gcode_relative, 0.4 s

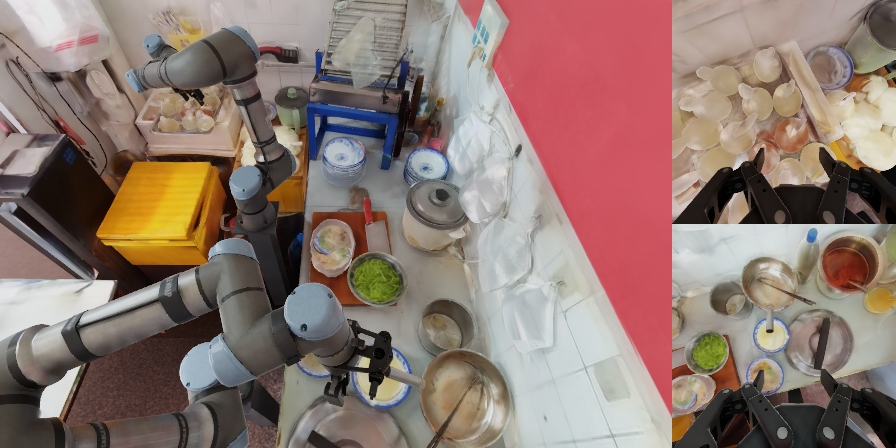R 352 -344 347, 20 -5 -98, -27 -96 -1, 87. L -323 828 175, 12 23 -97, 90 -43 1, 84. Camera 321 -504 1091, 0 58 -81, 100 1 0

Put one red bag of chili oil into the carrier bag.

T1 G91 G1 X0.6 Y0.4 Z-0.1 A0.0 B0.0 C0.0 S87.3
T2 G91 G1 X0.0 Y0.0 Z0.0 A0.0 B0.0 C0.0 S83.3
